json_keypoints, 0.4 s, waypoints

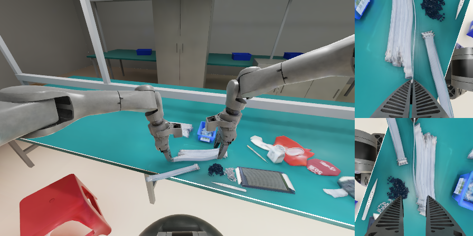R 391 -184 74, 5 7 -100, 100 5 6, 59. L 384 58 27, 1 -19 -98, -100 -6 0, 1. Base. Camera -116 24 604, 84 -1 -55, -1 -100 0
{"right": {"points": [384.9, -192.1, 193.4, 351.9, -186.1, 71.6, 430.6, -182.0, 76.1]}, "left": {"points": [382.1, 80.3, 144.9, 373.1, 57.1, 27.0, 394.1, 58.4, 27.1]}, "base": [0.0, 0.0, 0.000]}

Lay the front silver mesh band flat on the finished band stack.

{"right": {"points": [386.2, -190.1, 194.9, 350.4, -184.7, 73.8, 430.0, -180.6, 76.7]}, "left": {"points": [379.3, 80.5, 150.9, 370.9, 57.3, 33.0, 390.9, 58.5, 33.0]}}
